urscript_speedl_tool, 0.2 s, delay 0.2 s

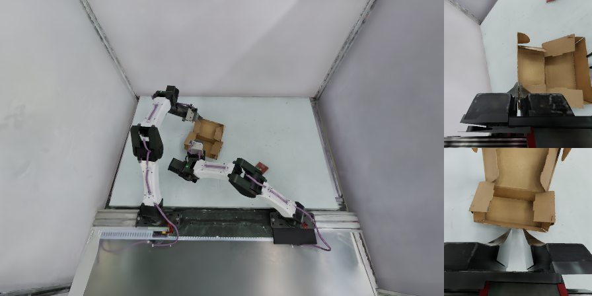R -119 931 491, 20 40 89, 98 -2 -22, 27. L -119 828 658, 86 50 0, -30 51 -80, 2. Camera 985, -1 87 50, 100 1 0

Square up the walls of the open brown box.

speedl(in_tool([0.014, 0.006, 0.024, 0.00, 0.00, 0.00]), a=5) # right
rq_move(179) # right
speedl(in_tool([0.000, 0.000, 0.000, 0.00, 0.00, 0.00]), a=5) # left
rq_move(255) # left
